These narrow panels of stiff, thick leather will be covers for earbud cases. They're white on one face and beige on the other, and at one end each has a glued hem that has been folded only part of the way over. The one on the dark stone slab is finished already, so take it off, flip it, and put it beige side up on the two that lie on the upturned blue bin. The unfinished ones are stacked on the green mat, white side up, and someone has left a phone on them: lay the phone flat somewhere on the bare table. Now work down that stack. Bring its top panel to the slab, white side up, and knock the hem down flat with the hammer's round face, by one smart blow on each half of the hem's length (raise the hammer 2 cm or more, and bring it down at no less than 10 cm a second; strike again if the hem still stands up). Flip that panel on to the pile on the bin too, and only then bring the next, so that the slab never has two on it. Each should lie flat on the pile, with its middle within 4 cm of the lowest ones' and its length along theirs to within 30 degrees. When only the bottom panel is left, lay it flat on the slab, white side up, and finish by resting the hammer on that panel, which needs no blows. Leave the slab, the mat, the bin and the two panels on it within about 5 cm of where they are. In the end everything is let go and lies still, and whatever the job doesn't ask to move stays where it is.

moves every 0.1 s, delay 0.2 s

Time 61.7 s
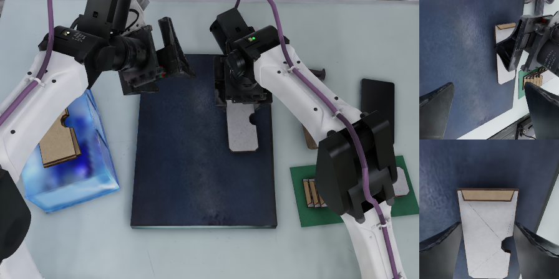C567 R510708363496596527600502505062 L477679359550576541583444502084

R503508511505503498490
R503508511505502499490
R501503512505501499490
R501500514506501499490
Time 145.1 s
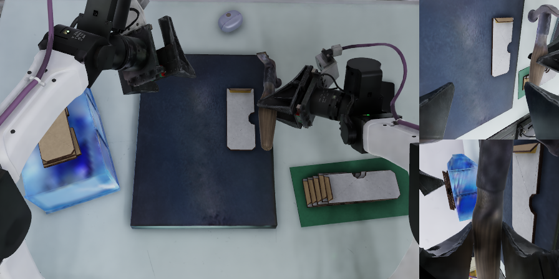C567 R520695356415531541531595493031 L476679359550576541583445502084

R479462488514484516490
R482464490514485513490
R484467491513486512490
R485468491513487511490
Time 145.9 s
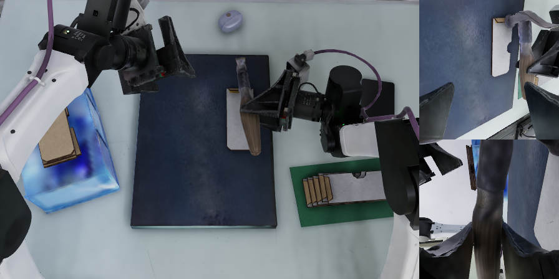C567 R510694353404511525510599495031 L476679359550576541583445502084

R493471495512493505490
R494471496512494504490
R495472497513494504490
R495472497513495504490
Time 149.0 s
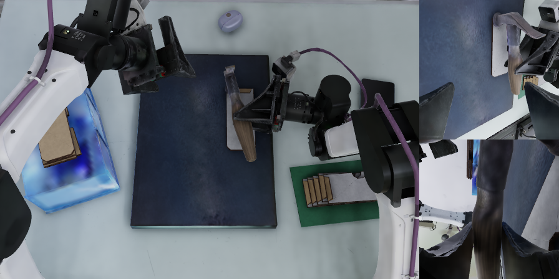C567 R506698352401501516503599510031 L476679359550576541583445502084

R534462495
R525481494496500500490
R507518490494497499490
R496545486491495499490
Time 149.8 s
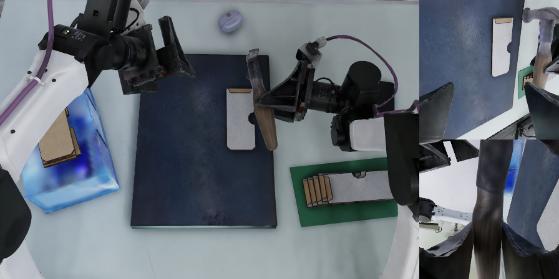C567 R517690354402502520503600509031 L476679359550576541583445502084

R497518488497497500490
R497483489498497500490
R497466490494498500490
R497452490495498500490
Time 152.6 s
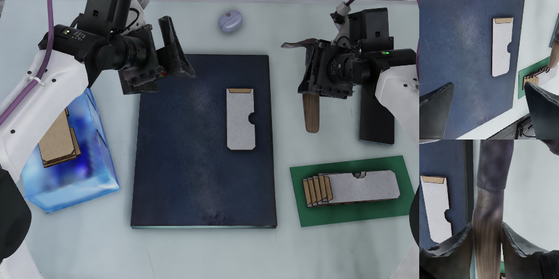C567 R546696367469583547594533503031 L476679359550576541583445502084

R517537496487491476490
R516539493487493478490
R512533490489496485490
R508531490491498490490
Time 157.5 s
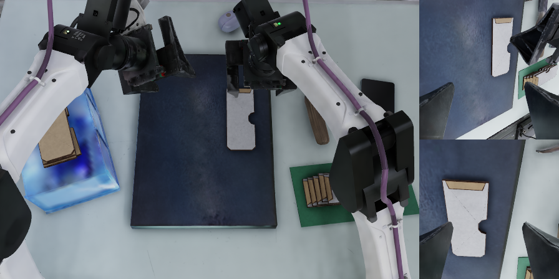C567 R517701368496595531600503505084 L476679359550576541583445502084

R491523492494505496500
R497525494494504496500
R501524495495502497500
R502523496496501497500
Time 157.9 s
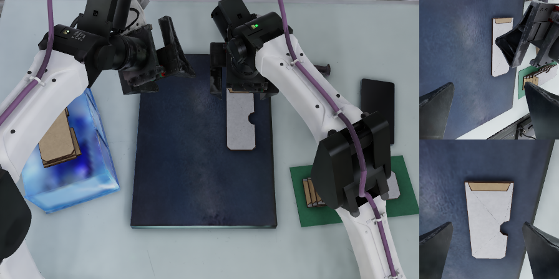C567 R511704367498596529600502500084 L476679359550576541583445502084

R503523497497501497500
R503524497497501497500
R502523498497501498500
R501520499
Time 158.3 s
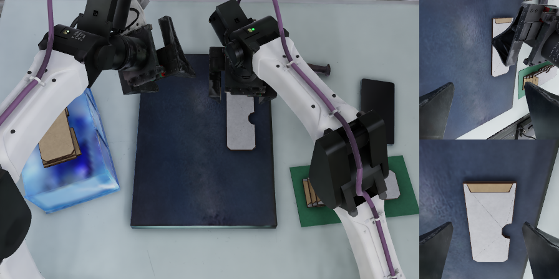C567 R511707366499596528600502499084 L476679359550576541583445502084

R501519499
R502518498497500498500
R502516498497500498500
R502515497497500498500
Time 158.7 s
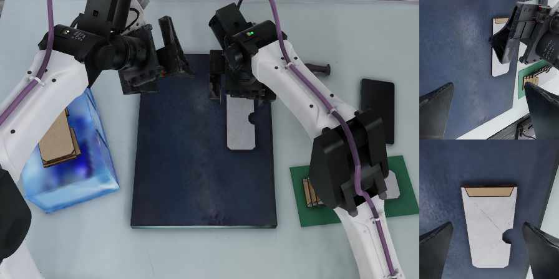C567 R511709366499596528600502498084 L476679359550576541583445502084

R502515497497500498500
R503515497497500498500
R503514497497500498500
R502512497497500498500
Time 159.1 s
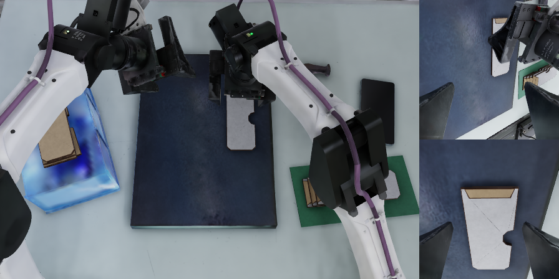C567 R510710366499596528600502498084 L476679359550576541583445502084

R502509498
R501503499
R501502499
R501502499
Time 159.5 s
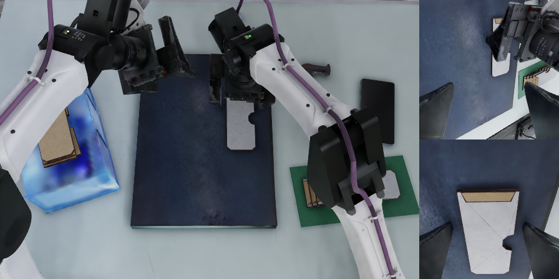C567 R511712366500597526600501498083 L476679359550576541583445502084

R501502499
R501502499
R501502499
R501502499
R501502499
R501502499
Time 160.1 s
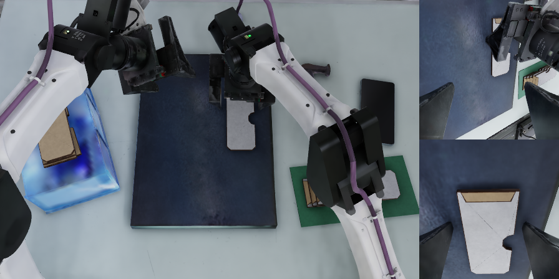C567 R511712366500597526600501498083 L476679359550576541583445502084

R501502499
R501502499
R501502499500500499466
R501502499500500499466
R502502499500500499476
R502502499500499499489
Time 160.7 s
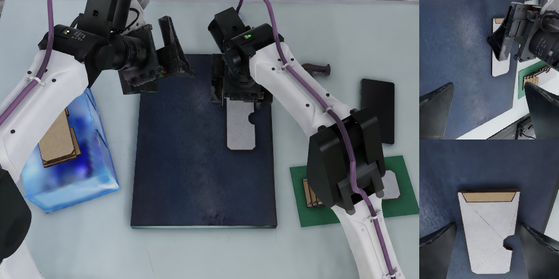C567 R511712366500597526600501498068 L476679359550576541583445502084

R502502499500499499489
R502502499500499499489
R502502499
R502502499
R502496499
R502490499
R501479498500499503490
R499467498500499506490
R496458497501499513490
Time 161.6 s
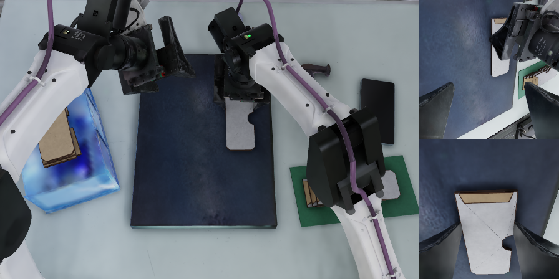C567 R511712366500597526600501498062 L476679359550576541583445502084

R491449496501499521490
R487442498503499528490
R485434498505500533490
R480429501508500536490
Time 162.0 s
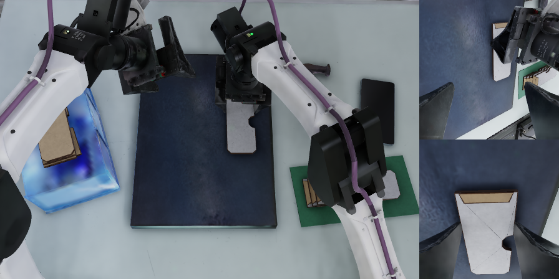C567 R511711363496598520600505497062 L476679359550576541583445502084

R475427503510500538490
R473429504510499539490 L501499498500500497500
R472431503509499539490 L502498496500500494500
R474432503509499539490 L505495491500501488500
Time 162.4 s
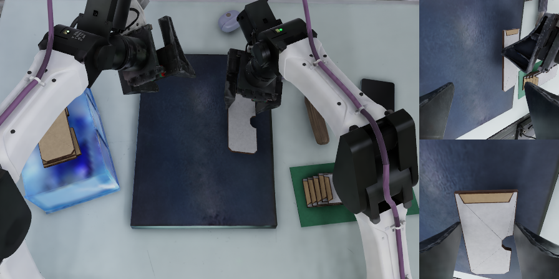C567 R511703360474595519596527494062 L476679359550576541583445502084

R474432502509499539490 L509488487500502482500
R475430501510499539490 L512478486501502476500
R475427501511499539490 L514470487503501472500
R475426501512498540490 L516469486503502470500
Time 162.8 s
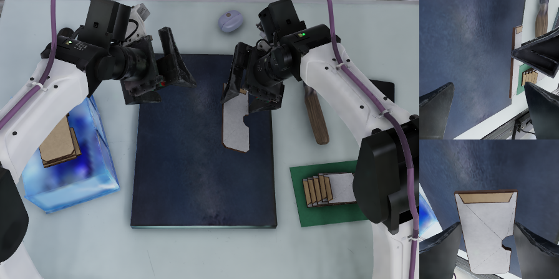C567 R507697359451585519585551490062 L477683355555574538579439504084

R476426501512498540490 L517469485503502469500
R477426500512497540490 L518469486503503469500
R478426499513497540490 L517468487503503468500
R480425499513497540490 L517466487504504468500
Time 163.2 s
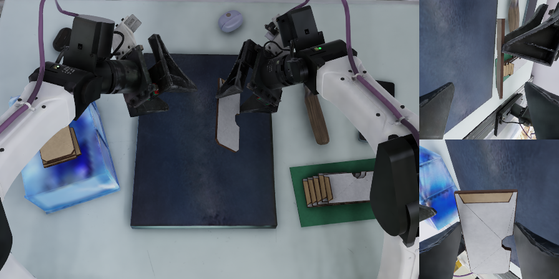C567 R504692358432570522569571486062 L480680350571560537563422506084

R481424497514497540490 L515465486504504468500
R485427499515496532490 L511467491505503476500
R487427498516496531490 L510466490505503477500
R489427497516495530490 L509466491506503478500
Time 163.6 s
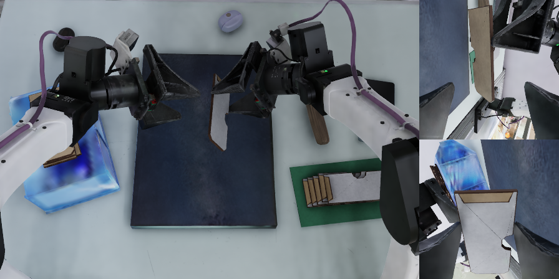C567 R500688357417550526547587482062 L484678345584541536541409508084

R491431494515495528490 L508471489505503479500
R493434493515495526490 L507473489504503481500
R495435493515495524490 L507474490504503483500
R496439491515495523490 L506478490503503484500
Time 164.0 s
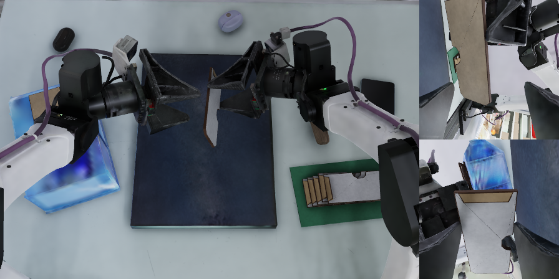C567 R497684357410532529528594483062 L486674343590525537525403506084

R497444490514494520490 L506482490503503485500
R497449490514494519490 L506486491502503487500
R497454490513494517490 L507490491501503488500
R498462489511494513490 L506495493500503491500
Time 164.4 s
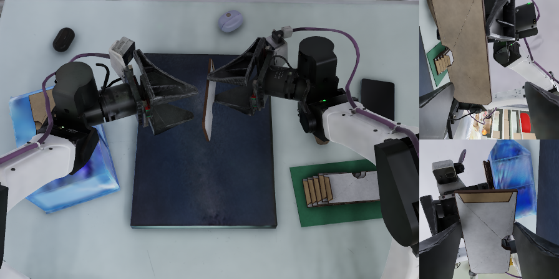C567 R495677358407517532513598486062 L487668342592511537511401504084

R500468489510495509490 L505497493500503494500
R501470489510495507490 L504499495500503497500
R501471489510495506490 L504500496499502498500
R501472490510495505490 L504503496
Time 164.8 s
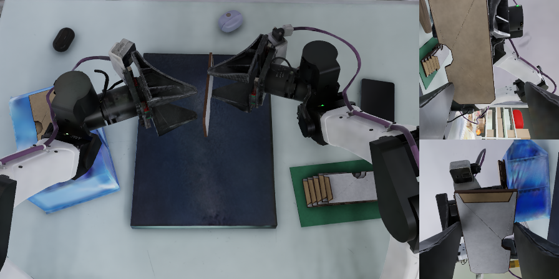C567 R495673358406508533504599488062 L488666341593504537503400503084

R501474490510494504490 L504503496
R501476491509495503490 L503504497
R501479493508497503490 L502505498
R501481495506498502490 L501503499
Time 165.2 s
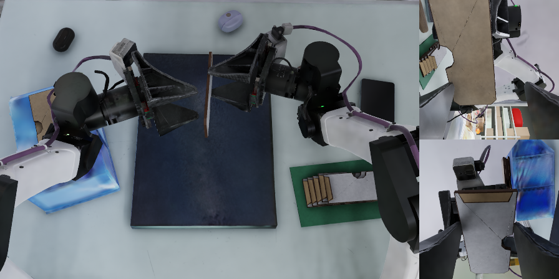C567 R495671357405505530502600490062 L488665340593502536502400502084

R501484497505500502490
R501489499503500501490
R500495500
R500502502
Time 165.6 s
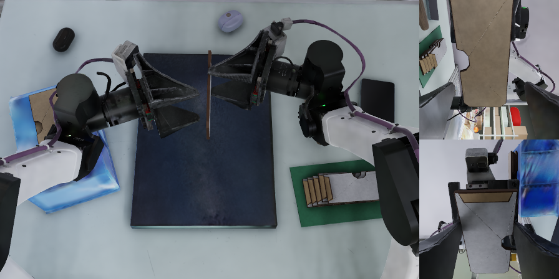C567 R494667355404501528500600496062 L489666340593503535502400504084

R500505502
R500504502
R500504502
R500504502
R500504501
R500504501
R499503501
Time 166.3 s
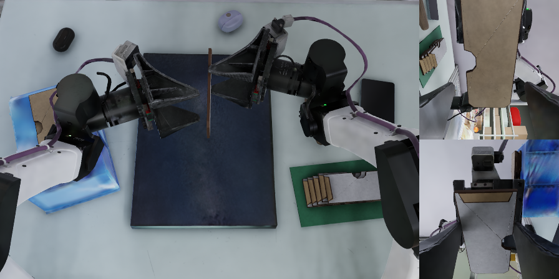C567 R494665355404500528499600498062 L489666339594503535502400504084

R500503501
R500502501
R500502501
R499502501
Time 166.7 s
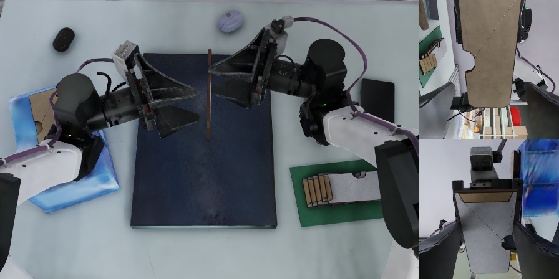C567 R494666355404501528500600497062 L489666339594503535502400504084

L504500499
L508499498
R500501501 L511499497
L507499500
L506499502
L505499504
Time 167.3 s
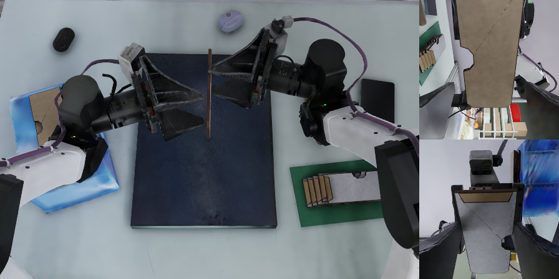C567 R494666355404501528500600497062 L491666337595503532502400504084

L507499504
L508498503
L505499504
L502498506501497500500
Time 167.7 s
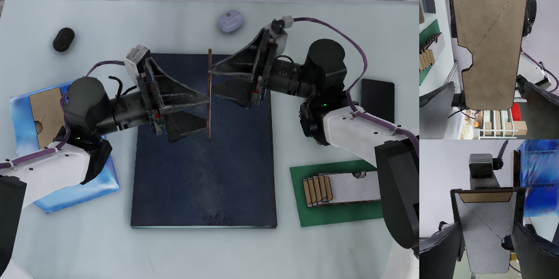C567 R494666355404501528500600497062 L494666336595503532502400504084

L500498507501497500500
L499498507
L499498507
L499498507
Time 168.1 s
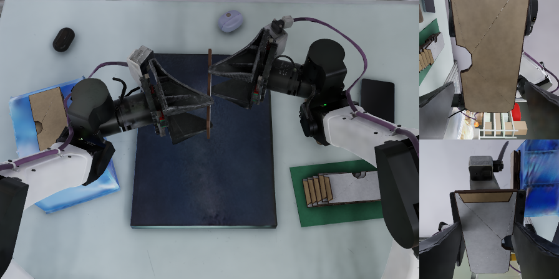C567 R494666355404501528500600497062 L495666336595503532502400504084

L499498506
L499498505500498500489
L500499504500499500489
L500499503500499500482
L500498502501500500490
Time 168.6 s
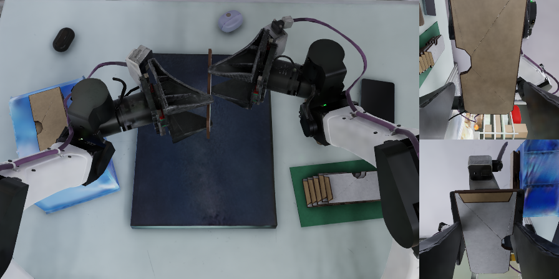C567 R494666355404501528500600496062 L495666337594503534502400504078

L500499502501500500480
L500499501501500500486
L500498501501500500489
L500498501501500500489
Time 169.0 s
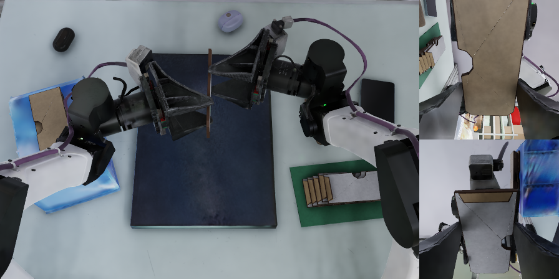C567 R494666355404501528500600496062 L495667337594504534502400505062

L500498501501500500489
hold
hold
hold
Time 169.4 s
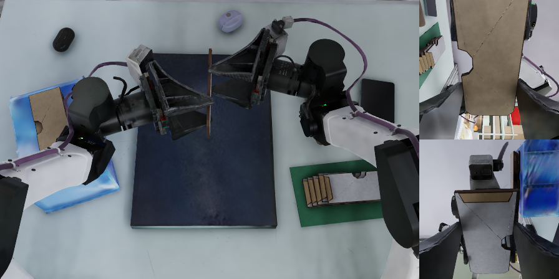C567 R495666355404501528500600496062 L495667337594504534502400505062

hold
R500501500501500500523
R500501500501500500523
R500501500501500500519
hold
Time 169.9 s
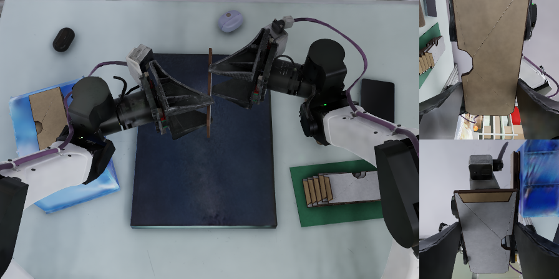C567 R495666355404501528500600496073 L495666337594504534502400504062

R504501500 L496502499
R507501500 L492501499
R515500499 L484502498
R522501498 L477502498
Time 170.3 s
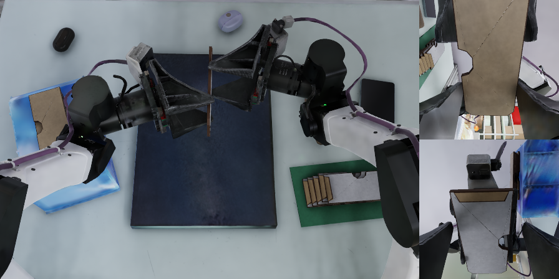C567 R495666355404501528500600497083 L495666338594503534502400504062

R528502496501499498500 L470502495499500504490
R531503491502498496500 L468502490499501507490
R529503484507496492500 L467501485497501514490
R528502478511495489500 L466501483496501519490
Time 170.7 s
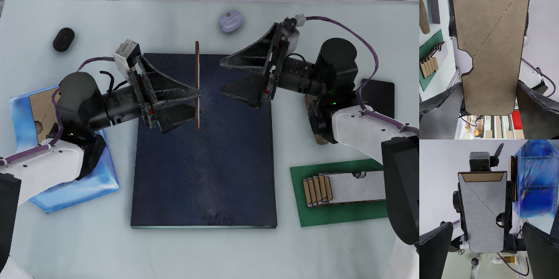C567 R501667358405501530500600498083 L488666341592505538503400504062

R526501473516493486500 L465506483493500524490
R526503471518492483500 L465508485491500526490
R526509470518491481500 L465514483489499528490
R526513470516491480500 L464519481487498529490
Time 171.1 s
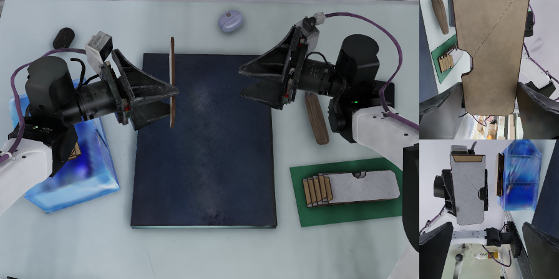C567 R510668355405507530511599509083 L478663341589518542519402502062

R526514471516490479500 L462522479486497529490
R526511472516489480500 L461520479487497529490
R525508471516488480500 L460519478487497529490
R525508470515487480500 L460516478488497529490
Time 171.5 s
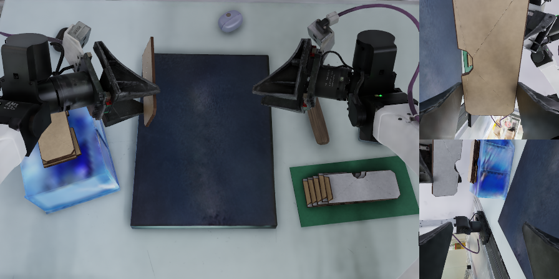C567 R517672350406522527529592527083 L467664341579543544544410508062

R525509469514487479500 L459516478489497529490
R526509469514487479500 L459518479488496529490
R526510469513486479500 L458520479488496528490
R526509469513486479500 L458520480488495528490
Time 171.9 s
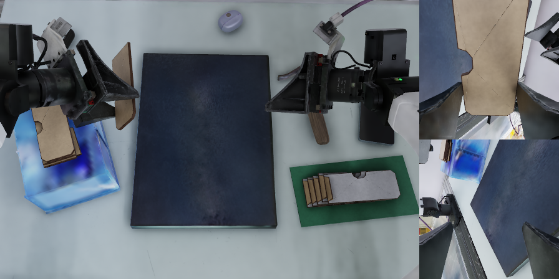C567 R524676346409536522542579545083 L456665340562564545566426515062

R526507470513485479500 L457522482487495528490
R526507470512484480500 L457522483487494528490
R526506471512483480500 L457522484488494528490
R526506472512483481500 L456522484488494529490
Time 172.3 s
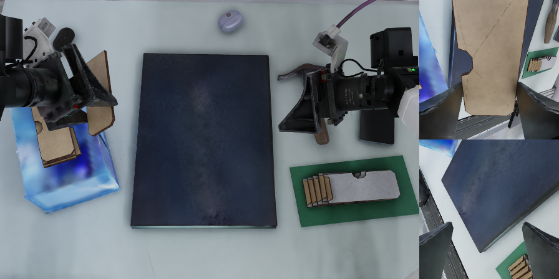C567 R531680341416552517551562560083 L445668338541580544582446521062

R526506472511483481500 L456520484489494529490
R526506472511482481500 L456519486489494529490
R526506473510482482500 L458520486489494528490
R526507473509481482500 L459521486490494526490
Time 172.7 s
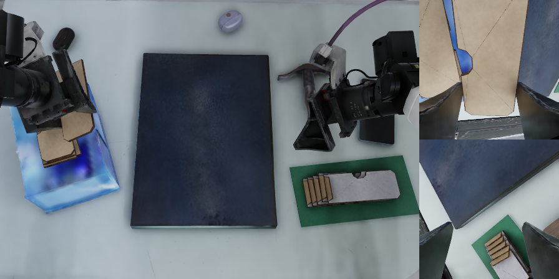C567 R538685336426566512550543575083 L433672336516590541591471529062

R526509472508480483500 L467524487491495521490
R526510471507480483500 L475528487492497517490
R526513469506479483500 L485530486493498511490
R526514467504479484500 L491529488494499507490
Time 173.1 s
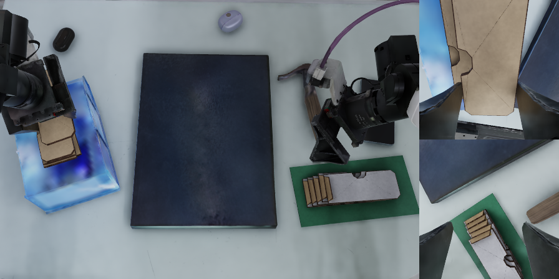C567 R544688333435576509543526586083 L423675336495592538594491534062

R526515467504478484500 L496520491495499504490
R526514468503478485500 L498513493497499502490
R526515468503477486500 L499510493497500502490
R527514469503477486500 L499510491496500502490
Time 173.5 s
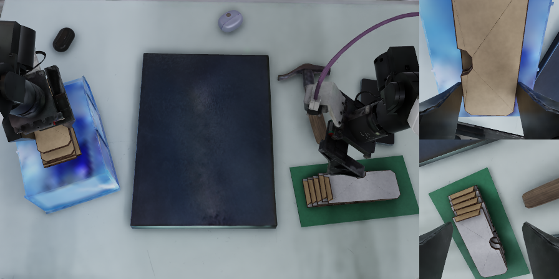C567 R552693328449586504525510596083 L420681335488593535594499535062

R525516469502477487500 L499510490495500502490
R523516471501479489500 L499510489495499502490
R516512475500484492500 L500509490495499501490
R511512480499489495500 L501507492496500501490
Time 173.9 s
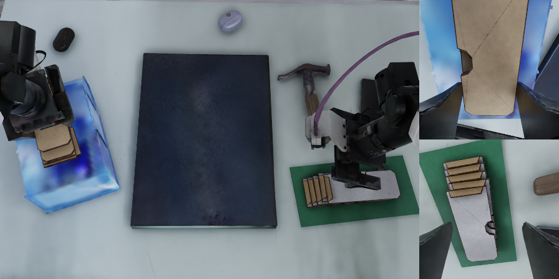C567 R559698323461592500504502600083 L420682335487593535594500535062

R507511484499493497500 L500503494
R505511485498495498500 L500502495
R504510485497497499500 L500502496
R503509485497498500500 L500501497
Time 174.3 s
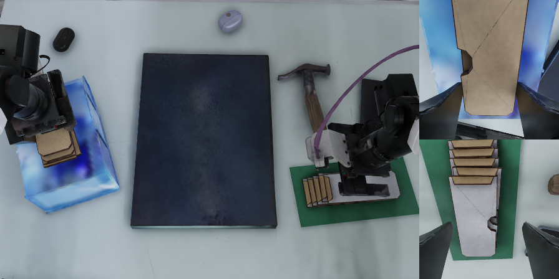C567 R562703320467594498492500600083 L420683333486593533594502535062

R501509484496500500500
R500510484496500500500
R499510484495501501500
R499509485495501501500
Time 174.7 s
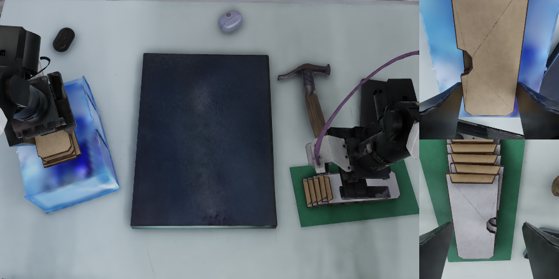C567 R563705320469595499489498599083 L419684332486594532594503535062

R499506484495501501500
R499505484494501501500
R499504483494501501500
R499504482493501501500
